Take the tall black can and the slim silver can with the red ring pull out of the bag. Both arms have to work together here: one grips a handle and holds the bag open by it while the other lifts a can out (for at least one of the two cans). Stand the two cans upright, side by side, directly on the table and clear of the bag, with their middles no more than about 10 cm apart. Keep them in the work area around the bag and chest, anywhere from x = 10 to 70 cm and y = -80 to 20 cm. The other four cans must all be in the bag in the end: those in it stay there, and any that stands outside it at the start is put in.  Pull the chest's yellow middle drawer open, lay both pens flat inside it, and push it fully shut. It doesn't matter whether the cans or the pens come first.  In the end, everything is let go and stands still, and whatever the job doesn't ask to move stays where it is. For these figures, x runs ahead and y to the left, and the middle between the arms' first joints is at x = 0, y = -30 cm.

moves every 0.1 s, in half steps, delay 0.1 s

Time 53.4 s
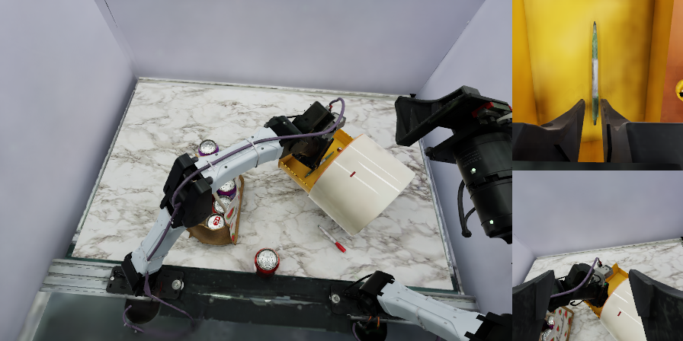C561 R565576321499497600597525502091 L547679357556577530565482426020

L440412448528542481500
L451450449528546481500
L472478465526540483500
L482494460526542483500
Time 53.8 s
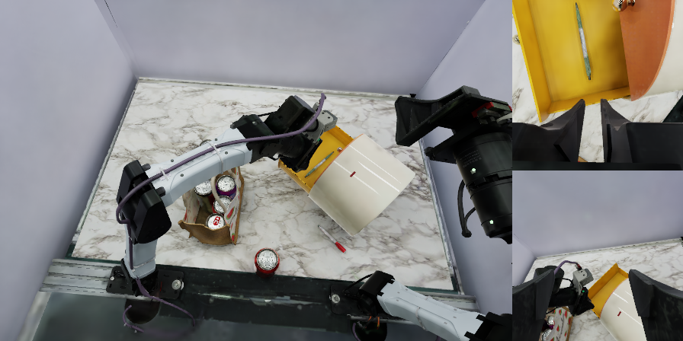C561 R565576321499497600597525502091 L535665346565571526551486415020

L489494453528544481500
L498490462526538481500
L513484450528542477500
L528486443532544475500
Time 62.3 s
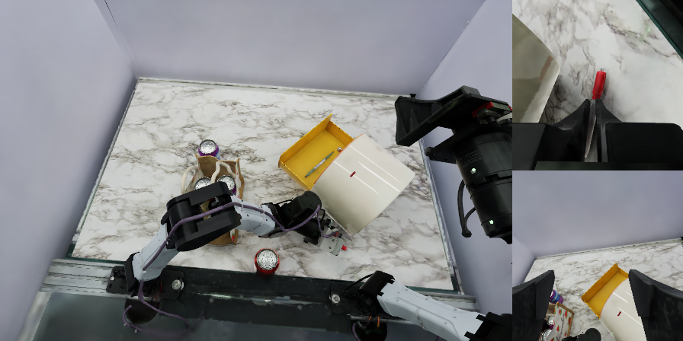C561 R565576321499497600597525502091 L564709305587540470455534417008

L494510499498500504495
L494510499498500504495
L494510499498500504505
L494510499
L494510499
L494510499
L494508499
L494510499
L494508499
L494508499
L496508498
L489498493
L481488488498498504500
L462472478497496510500
L444454467496494519500
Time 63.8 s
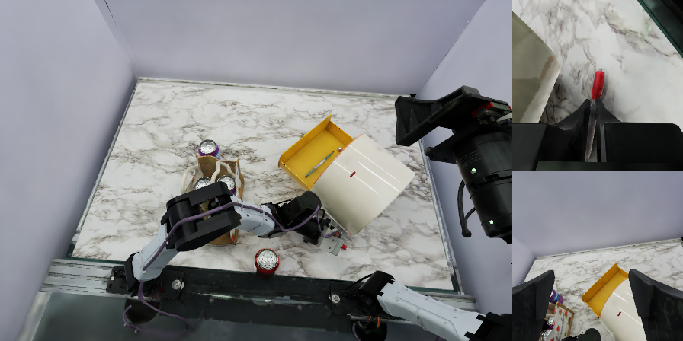C561 R565576321499497600597525502091 L563709305587540471456534417007

L434416466494486521500
L435378468494480519500
L442342482497474506500
L478346486501482490500
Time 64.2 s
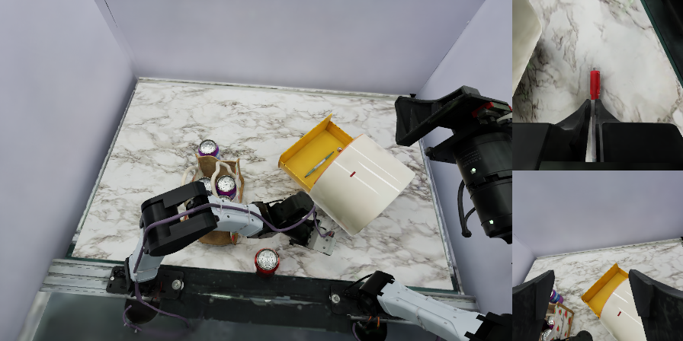C561 R565576321499497600597525502091 L549707303580556477459521411006

L484334498502478482500
L477342508500474478500
L459334516498468478500
L477348512501478474500
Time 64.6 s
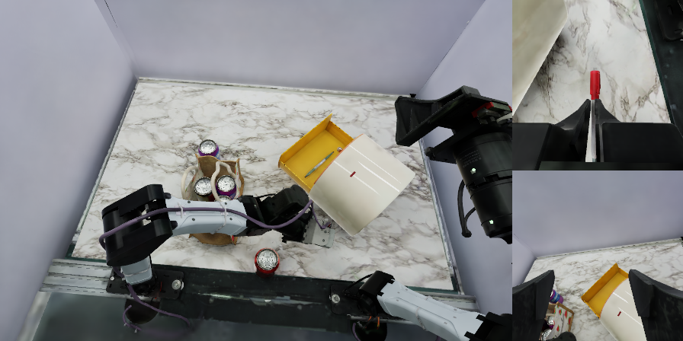C561 R565576321499497600597525502091 L541693305579560488472518406006

L481338528501472468500
L474346545499466468500
L469342567497458468500
L483354552501470466500
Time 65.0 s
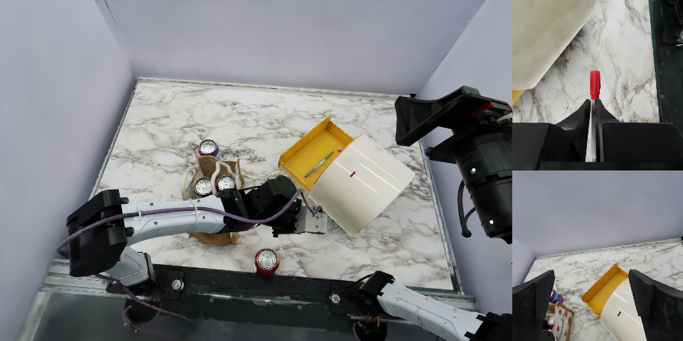C561 R565576321499497600597525502091 L534681309581559499488516402006

L489346555504468463500
L498340562504466463500
L509350551506474463500
L520356536510484461500
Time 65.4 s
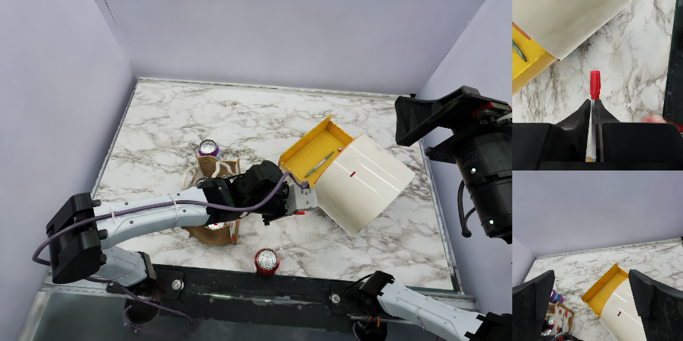C561 R565576321499497600597525502091 L526672319579559515510512401006

L516350541512482461500
L514344559510472461500
L518344558512476461500
L522358542516484460500
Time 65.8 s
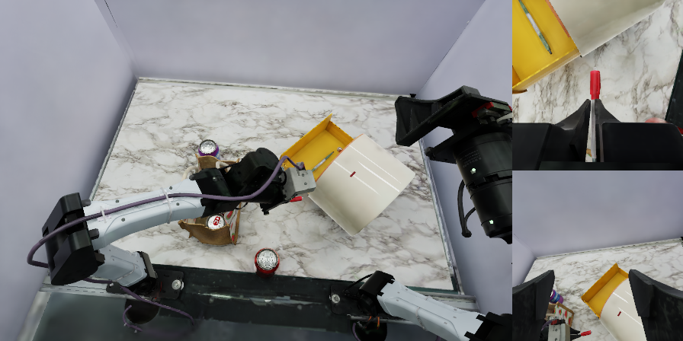C561 R565576321499497600597525502091 L525667325578558522520510403006

L521364546514482462500
L528370561511474465500
L530368557513478465500
L539372572513472465500
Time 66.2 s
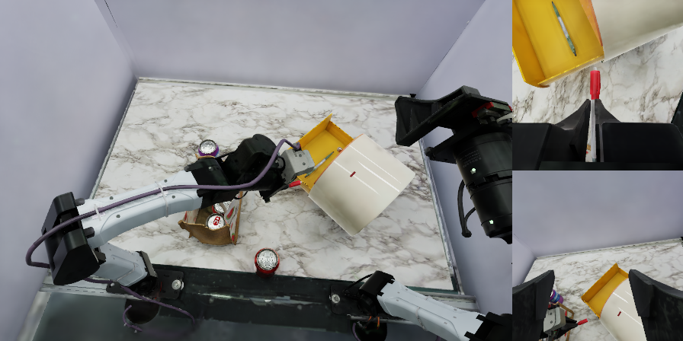C561 R565576321499497600597525502091 L524661332577556532533509406006

L535394553513480469500
L551404565511474471500
L560410576509470471500
L566410580509470471500
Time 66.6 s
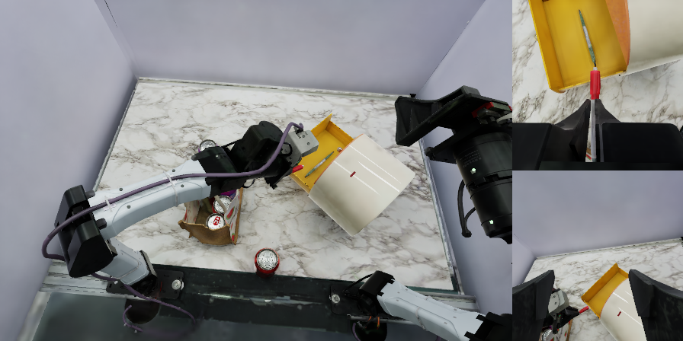C561 R565576321499497600597525502091 L526659340572556541545507411006

L569418582509470473500
L569424582509470473500
L574424581510470475500
L578430581511470473500
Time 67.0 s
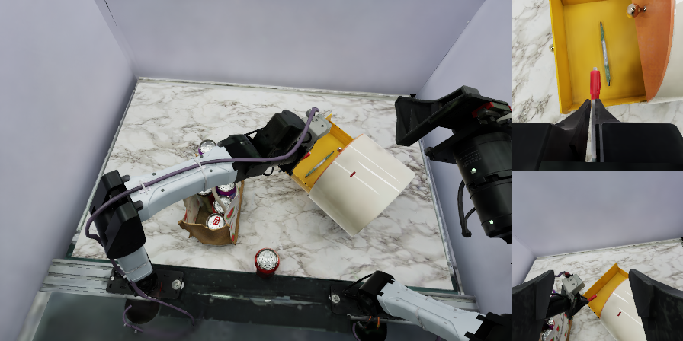C561 R565576321499497600597525502091 L534662351563559550559505419006

L578436579511470473500
L578438577511472473500
L579446568515478470500
L580454560517484468500
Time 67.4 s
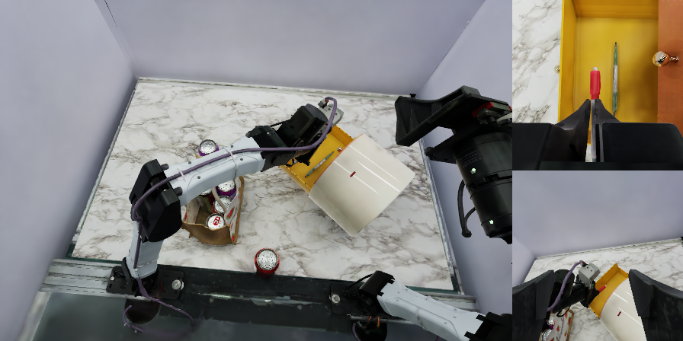C561 R565576321499497600597525502091 L542667362554561557570505429006

L573460551519488466500
L575464543520494464500
L574460537524498461500
L567440529526500461500
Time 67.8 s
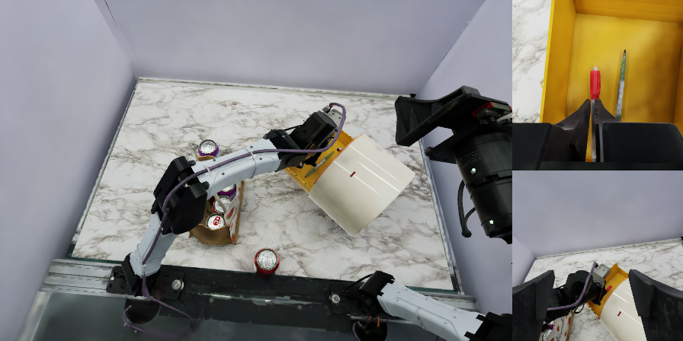C561 R565576321499497600597525502091 L547680367549564559574505433006

L561444522524502463500
L556450516523502468500
L554456515521504468500
L551456511519504470500
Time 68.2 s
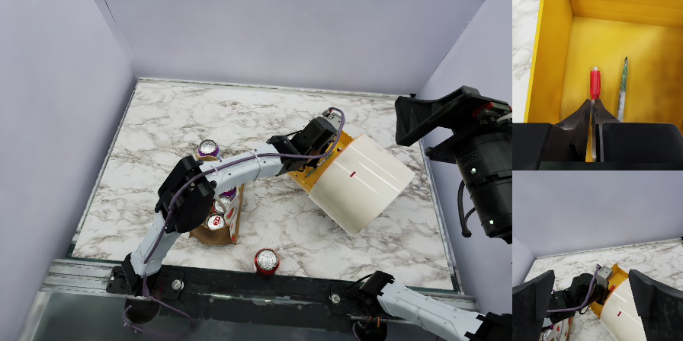C561 R565576321499497600597525502091 L549684369550561561575504434006

L547464505516504474500
L545466504514504477500
L540472500512504481500
L538476498512506481500
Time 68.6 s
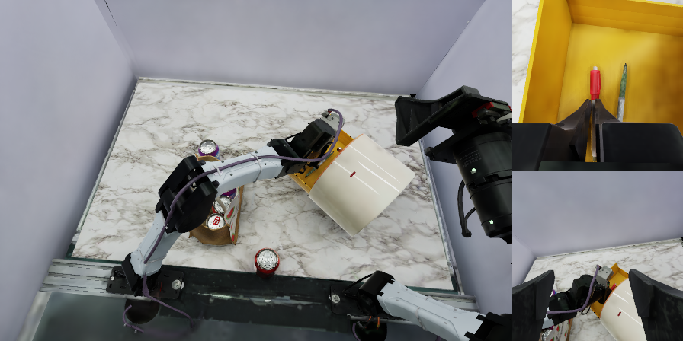C561 R565576321499497600597525502091 L550685370552557563576503435006

L536482494510506483500
L533488493509506485500
L531494491507506489500
L529494489505506489500
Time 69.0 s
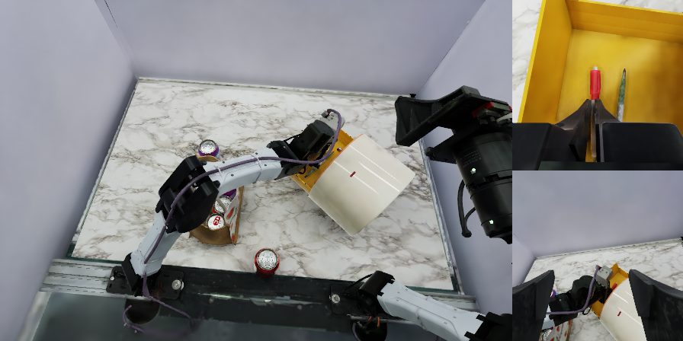C561 R565576321499497600597525502091 L551685371553554565576502435006

L529492489505506491500
L527494487505506491500
L527494487505506491500
L527494487505506491500
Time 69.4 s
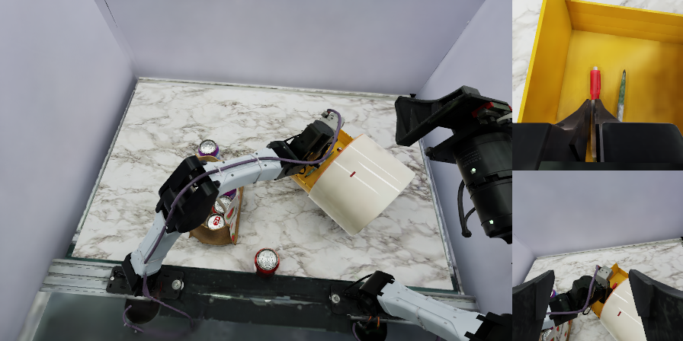C561 R565576321499497600597525502091 L552685371554554565576502435006

L527494487505506491500
L527494487505506491500
L527494487505506491500
L525494487503506492517
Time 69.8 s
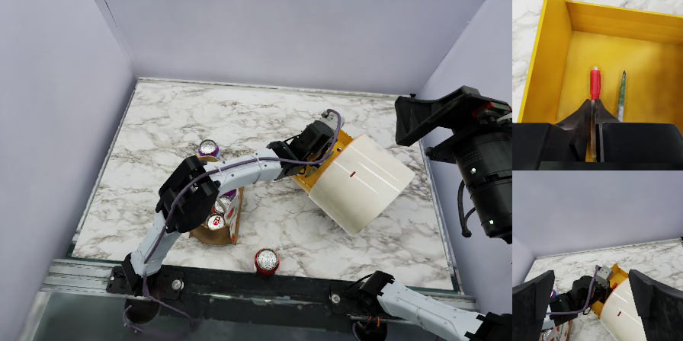C561 R565576321499497600597525502091 L552685371554553565576502435006

L525494487503506494517
L523490490503506494513
L519488492503506494500
L516490494503504494500
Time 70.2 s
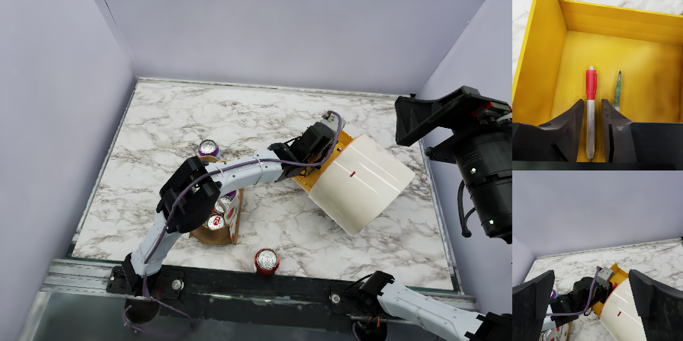C561 R565576321499497600597525502091 L553686371555552565576502435022

L514490495502504496500
L512490495502504496500
L501466490500504500500
L493442487498504502500
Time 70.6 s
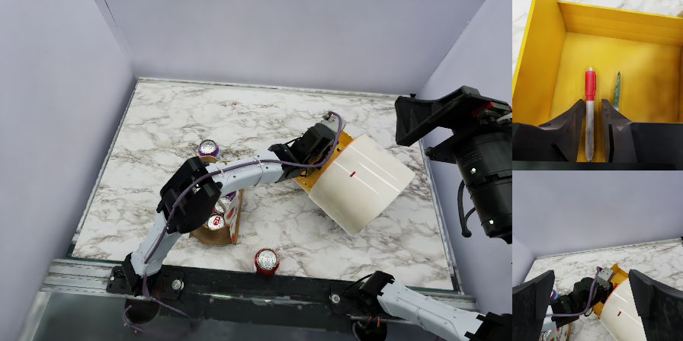C561 R565576321499497600597525502091 L553685370555552566576502435022

L484402478492506503500
L475360470490510501500
L479362476493508495500
L478324480496508484500
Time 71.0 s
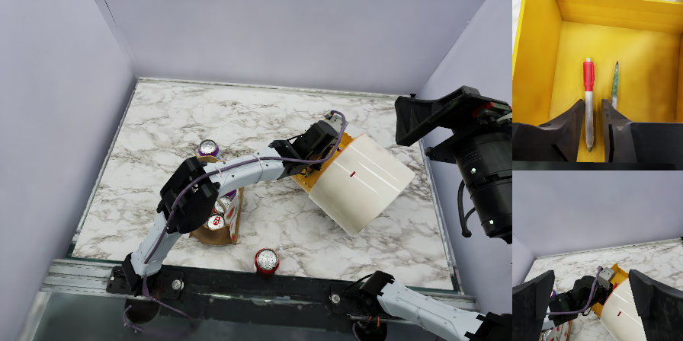C561 R565576321499497600597525502091 L552685367553560560574502433022

L483334490502504480500
L491344495506502477500
L484320498503502474500
L484338502504502476500
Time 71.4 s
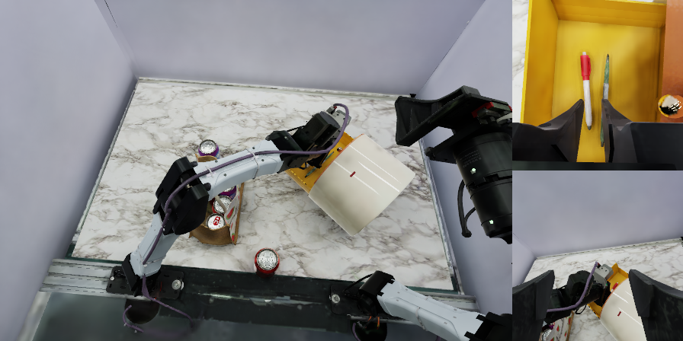C561 R565576321499497600597525502091 L550678364554563555571500430022

L486346505506500475500
L475336513503504468500
L473354513503504472500
L477356514507502471500
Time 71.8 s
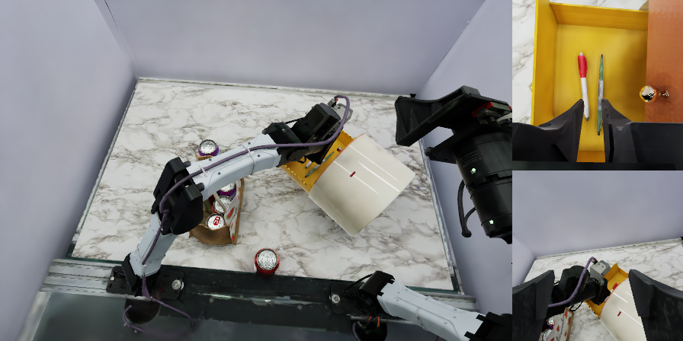C561 R565576321499497600597525502091 L550671362557565550569495428022

L483358514511498473500
L481332508509506465500
L483338508509506467495
L483342510509504467495
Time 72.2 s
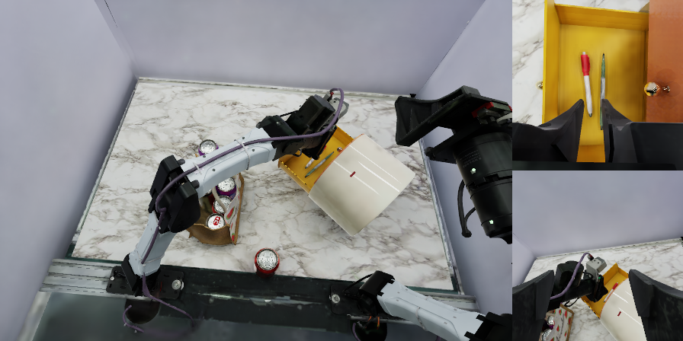C561 R565576321499497600597525502091 L548668363560565547568490427022

L483354512513500471495
L469358515505506465500
L454356525496514458500
L454358527496512460495
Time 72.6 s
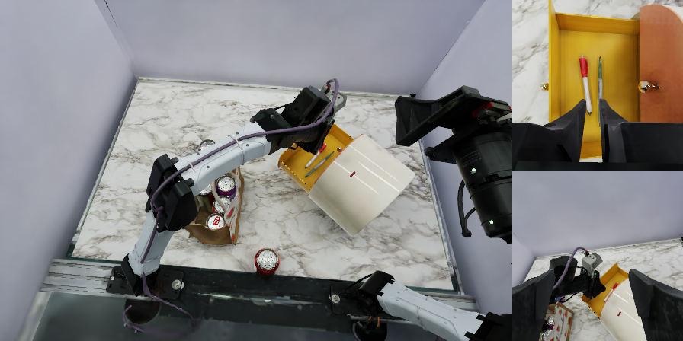C561 R565576321499497600597525502091 L547664364565563543565484425017

L435364537492514457495
L431378531489518455494
L449388513492520461500
L450408521492520457495
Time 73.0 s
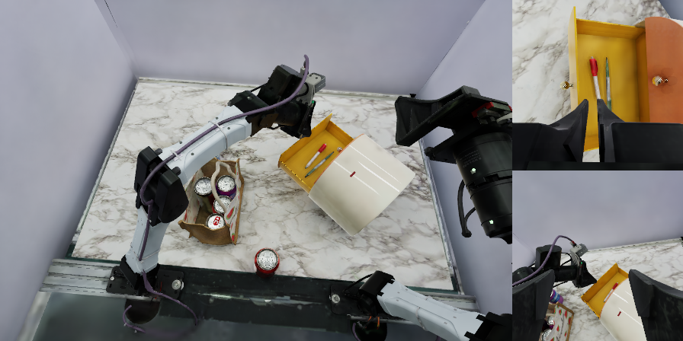C561 R565576321499497600597525502091 L539660371573559534560468426010

L460422526493524452500
L472454517491526453495
L478472518493524454500
L491476515498520458500
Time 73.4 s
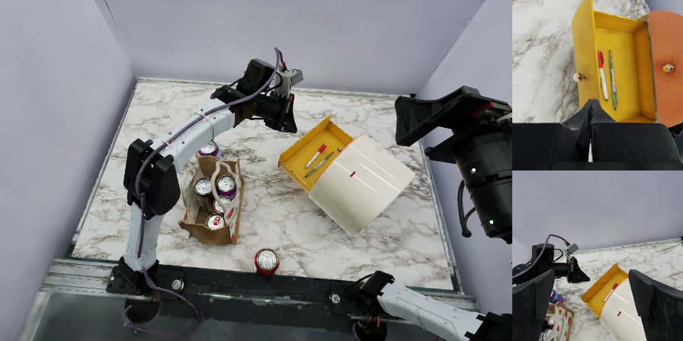C561 R565576321499497600597525502091 L531664375582554521550451428000

L507486507498520462500
L513498507496518464500
L509508511497516468500
L514502501500510478500
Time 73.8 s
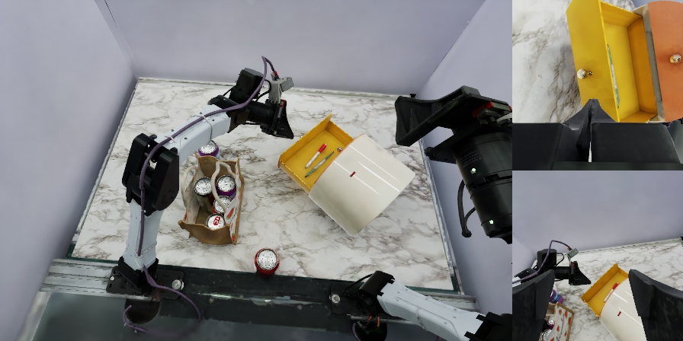C561 R565576321499497600597525502091 L531672375589545510539440431000

L521486494506504483500
L534456478513500485500
L543442472515500484500
L556432458517500484500
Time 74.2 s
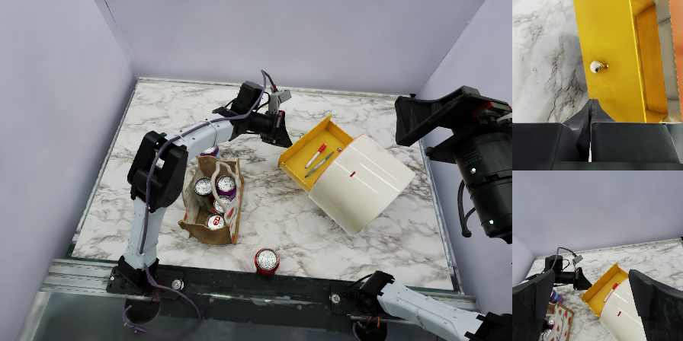C561 R565576321499497600597525502091 L533682372589545506537434435000

L564420455518498484500
L567414449520496484500
L569406447520496484500
L565398449522496482500
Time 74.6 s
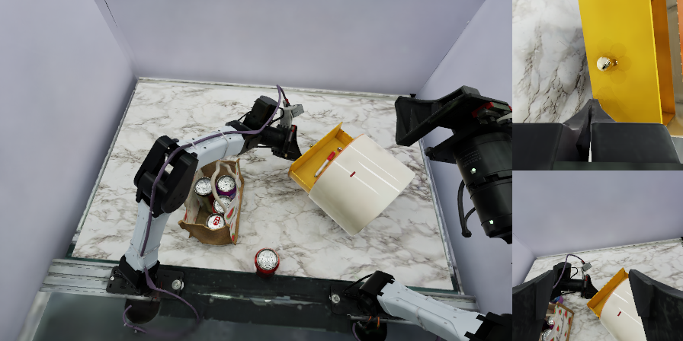C561 R565576321499497600597525502091 L541687362589546504538434435000

L560394458520496480500
L549394469520496480500
L540396478518496480500
L533396485518496480500
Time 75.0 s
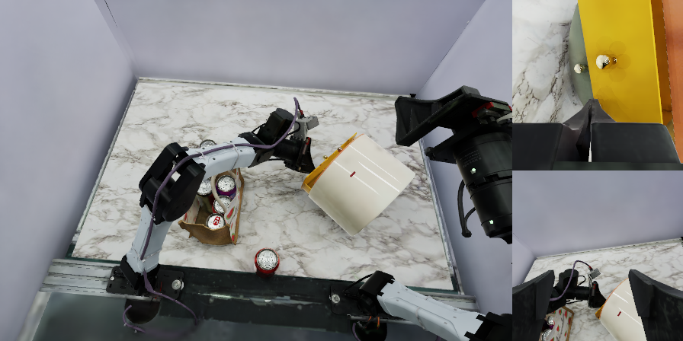C561 R565576321499497600597525502091 L549687353588547503538435434000

L527396489518496478500
L523396494518496478500
L522396496518496478500
L522396498518498478500
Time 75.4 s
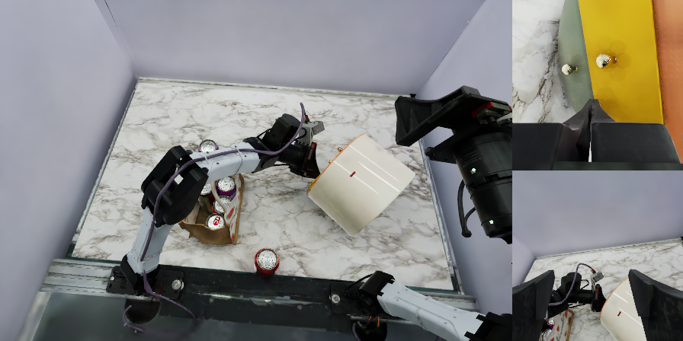C561 R565576321499497600597525502091 L552687349588547504538435434000

L522394498518498478500
L522396496518498478500
L523394494518498478500
L521394494518500478500
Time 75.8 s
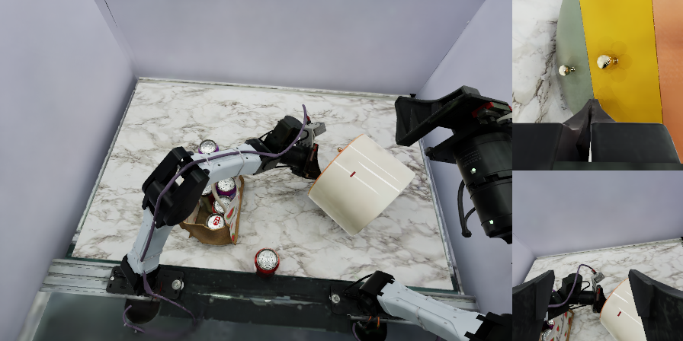C561 R565576321499497600597525502091 L553688349588548505539435435000

L521394492518502478500
L519394492518504478500
L519392492518504478500
L519392490516504476500
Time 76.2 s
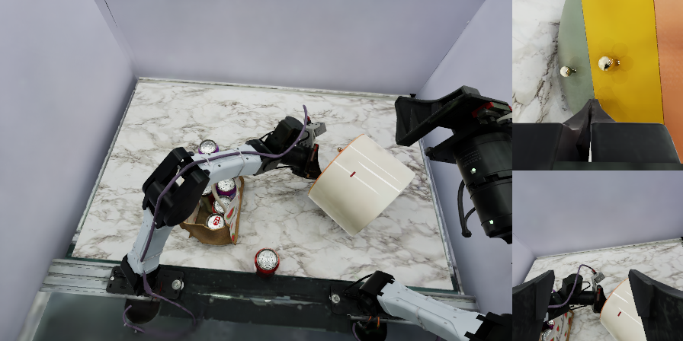C561 R565576321499497600597525502091 L554688349587548507540436435000

L519392490516504476500
L517396490516504478500
L515408492514504480500
L511432493511504485500
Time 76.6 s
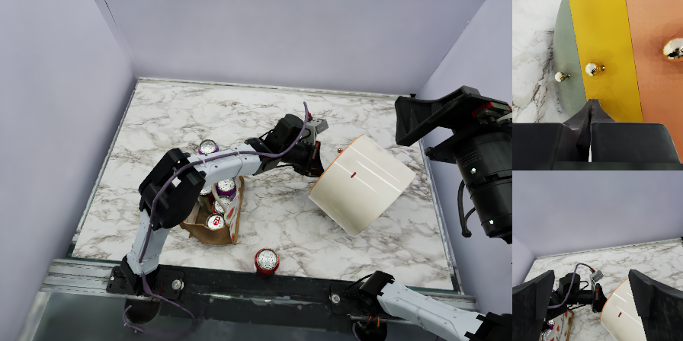C561 R565576321499497600597525502091 L555681349589544509538437432000

L510460495505504489500
L506476497501504492500
L506482497501504494500
L504484498502504496500
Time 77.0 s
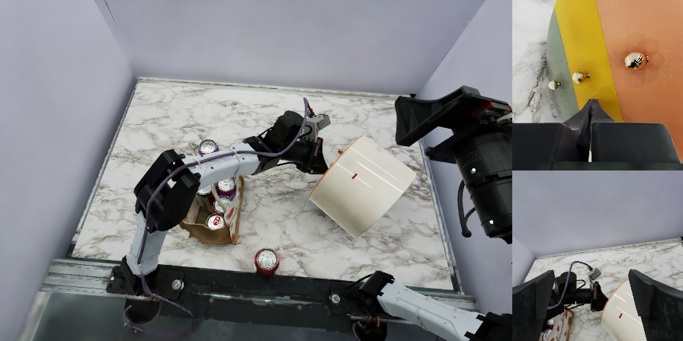C561 R565576321499497600597525502091 L556677348591541510535438430000

L504484498
L502486500
L502488500
L502490502
